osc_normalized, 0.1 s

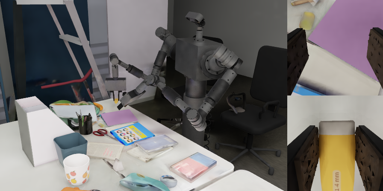R 412 -341 64, -5 -15 -99, -95 30 0, 27. L 466 2 144, 40 -58 -71, -82 -58 1, 46. Camera 934 1675 846, -32 -88 -34, -94 34 0

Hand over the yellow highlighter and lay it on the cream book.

[-0.002, -0.001, -0.002, 0.000, 0.000, 0.000, 0.48, 0.000, -0.003, -0.002, 0.000, 0.000, 0.000, -0.17]
